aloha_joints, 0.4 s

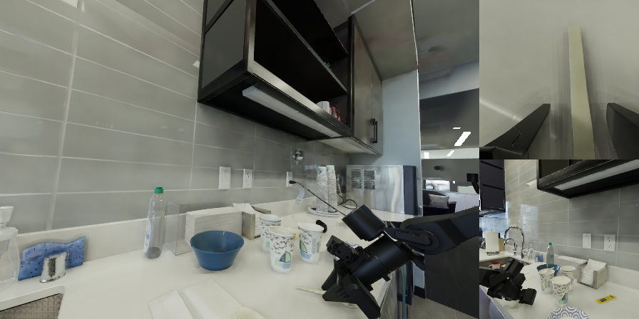R joints 9 86 53 -14 -12 -11, 392 96 14, 64 30 -71, 42 -91 0, 31. Camera 225 553 294, 75 -66 8, -66 -75 6
[0.154, 1.498, 0.925, -0.237, -0.201, -0.199, 0.36]

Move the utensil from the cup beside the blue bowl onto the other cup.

[0.155, 1.483, 0.966, -0.295, -0.201, -0.197, 0.38]
